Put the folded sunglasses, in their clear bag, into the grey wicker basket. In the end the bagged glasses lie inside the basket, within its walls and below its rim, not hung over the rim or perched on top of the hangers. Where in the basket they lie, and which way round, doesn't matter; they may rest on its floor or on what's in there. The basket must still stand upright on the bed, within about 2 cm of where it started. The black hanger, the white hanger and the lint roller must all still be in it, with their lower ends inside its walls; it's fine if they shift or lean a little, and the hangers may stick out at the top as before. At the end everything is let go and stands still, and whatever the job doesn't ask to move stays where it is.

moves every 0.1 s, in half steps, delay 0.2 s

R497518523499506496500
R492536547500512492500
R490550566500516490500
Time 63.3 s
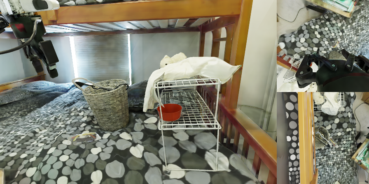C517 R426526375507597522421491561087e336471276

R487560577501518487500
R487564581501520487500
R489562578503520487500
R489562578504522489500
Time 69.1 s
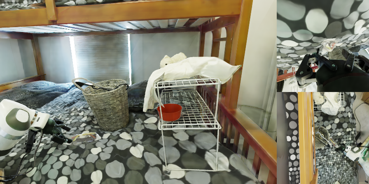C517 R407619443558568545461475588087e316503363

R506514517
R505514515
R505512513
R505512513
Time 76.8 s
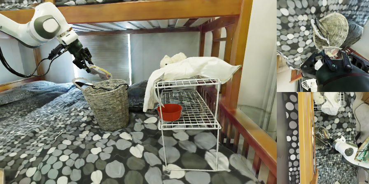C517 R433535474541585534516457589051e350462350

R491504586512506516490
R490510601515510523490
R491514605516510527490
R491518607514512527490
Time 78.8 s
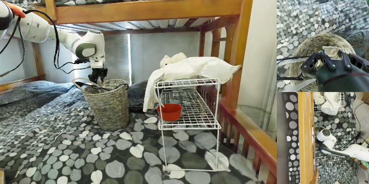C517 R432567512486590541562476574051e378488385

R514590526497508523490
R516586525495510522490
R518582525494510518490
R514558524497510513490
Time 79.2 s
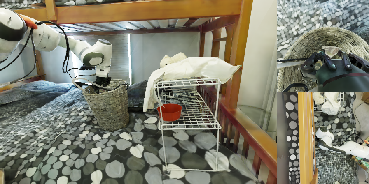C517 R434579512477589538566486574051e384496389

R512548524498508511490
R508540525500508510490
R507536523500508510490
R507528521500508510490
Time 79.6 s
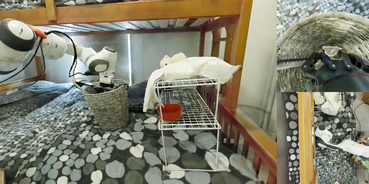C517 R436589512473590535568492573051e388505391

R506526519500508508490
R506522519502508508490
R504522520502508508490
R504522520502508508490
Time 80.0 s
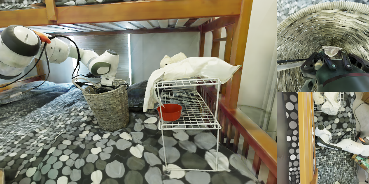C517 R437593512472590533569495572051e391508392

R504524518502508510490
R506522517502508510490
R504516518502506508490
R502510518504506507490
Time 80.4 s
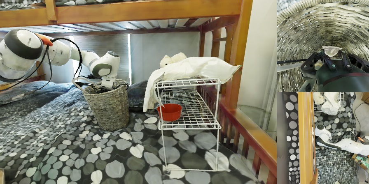C517 R438595513472590532570496572051e392511393

R500506518504506507490
R498506517504506507490
R498504517505506505490
R500504516505506505490
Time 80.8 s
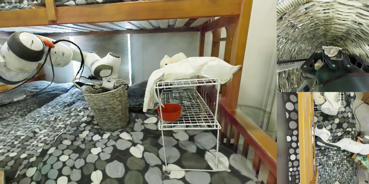C517 R438596513471590532570497571051e393513393

R501504514503506505490
R502504510
R504502507
R501502504
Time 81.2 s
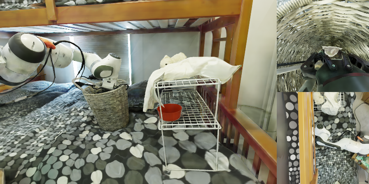C517 R438597514469589534572498570051e394514393

hold
hold
hold
hold
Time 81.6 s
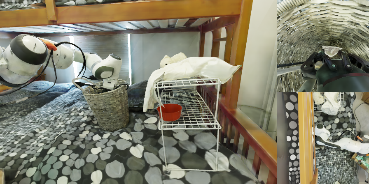C517 R438597515469589534572498569051e395515393

hold
R502500498500500498514
R502500498500500498514
R500500498500500498514
R502500498500500498509
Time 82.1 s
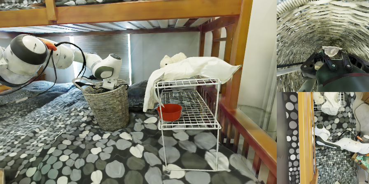C517 R438597515469589534572498569056e395515393

hold
hold
hold
hold
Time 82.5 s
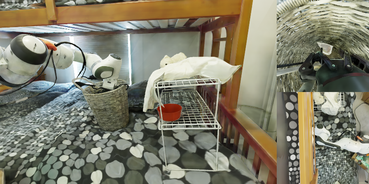C517 R438597515469589534572498569065e395515393

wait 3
R497470495502496491500
R492438490504494483500
R482406486504490474500
R475384479506486470500
R469372472505484468500
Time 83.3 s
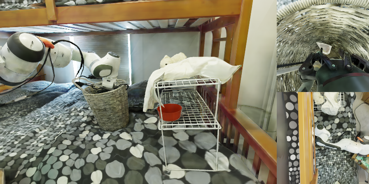C517 R439592516475590536571492570065e390510392

R469372464507484466500
R472376457506484464500
R473380453506482462500
R472388451505482460500
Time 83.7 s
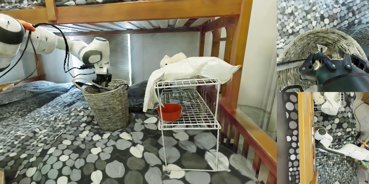C517 R435573516488592538564478573065e379499390

R474392448505480458500
R476398448503480458500
R476400450503480458500
R485436460500484471500
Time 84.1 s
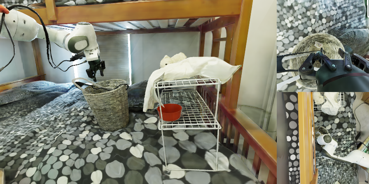C517 R432554512506591542552462576065e365487383

R491470469498490484500
R501498479496494493500
R509508486497494495500
R508508490497494497500
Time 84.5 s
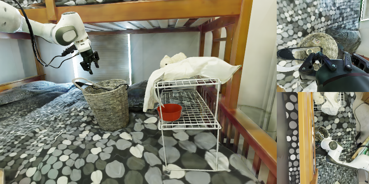C517 R428542507516589544542454578065e357480376

R503504495497494497500
hold
hold
R496498501
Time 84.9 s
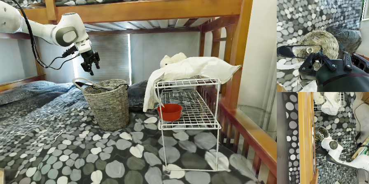C517 R430543506517589543540454579065e356480376

R494500501
R496502501
R496502501
hold
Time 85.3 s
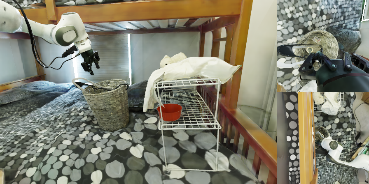C517 R430543506517589543539454580065e356480376

hold
hold
hold
hold
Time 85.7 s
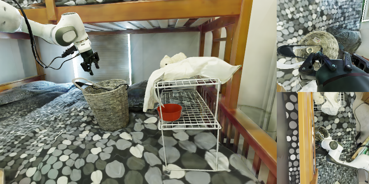C517 R429543506517589543539454580065e356480376

hold
hold
hold
hold
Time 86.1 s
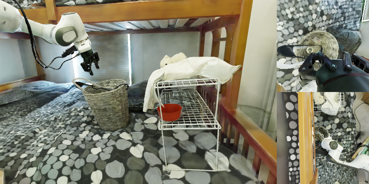C517 R429543506517589543539454580065e356480376

hold
hold
hold
hold
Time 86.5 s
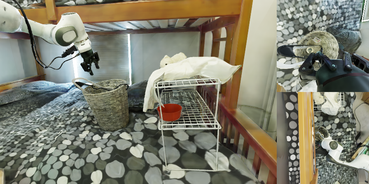C517 R429543506517589543539454580065e356480376

hold
hold
hold
hold
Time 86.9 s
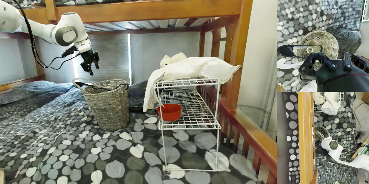C517 R429543506517589543539454580065e356480376

done
